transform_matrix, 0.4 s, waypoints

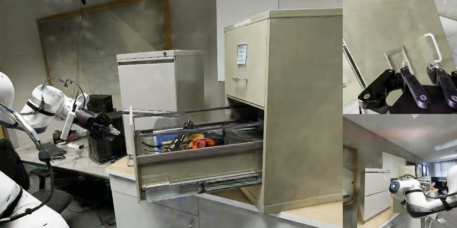R 409 124 343, 42 -71 -57, -3 61 -79, 39. Camera -198 -579 634, 80 55 -23, 55 -83 -6
matrix: -0.909 -0.028 0.417 0.409 -0.344 0.615 -0.710 0.124 -0.236 -0.788 -0.568 0.343; gripper: 0.039

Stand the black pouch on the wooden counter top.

matrix: -0.914 0.339 0.223 0.420 0.138 0.776 -0.615 0.112 -0.382 -0.532 -0.756 0.454
